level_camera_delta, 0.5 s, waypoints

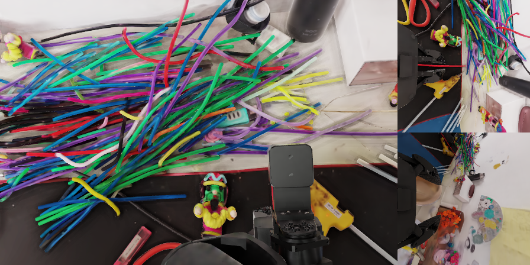R 633 518 181, -38 58 72, 88 -1 47, 92. L 120 735 134, 7 90 44, 100 -9 2, 16. Camera 767, 0 94 33, 100 0 0

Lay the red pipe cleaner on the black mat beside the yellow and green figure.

L479447508500500500501
